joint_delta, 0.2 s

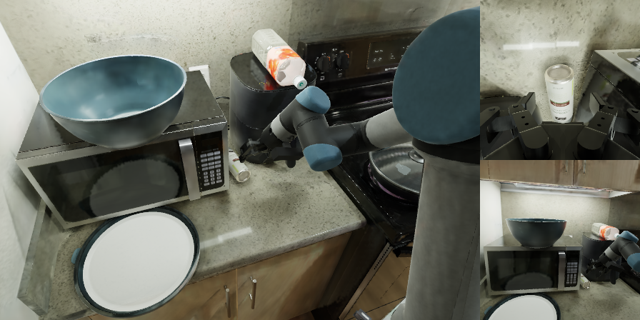R joints -201 -68 116 -160 -65 -182, 642 13 103, 46 28 -85, 14 92 37, 69. Camera 124 418 683, 61 -42 -67, -57 -82 0

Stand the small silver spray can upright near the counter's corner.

R504509489516488469499
